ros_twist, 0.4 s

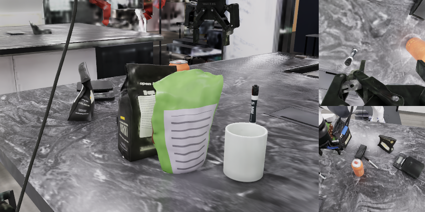R 607 -280 224, 2 -2 -100, -7 100 -2, 87. Camera -184 -829 354, 70 65 -30, 68 -73 0

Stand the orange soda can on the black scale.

twist: {linear: {x: 0.029, y: 0.111, z: 0.000}, angular: {x: 0.00, y: 0.00, z: -0.04}}
gripper: {position: 0.087}
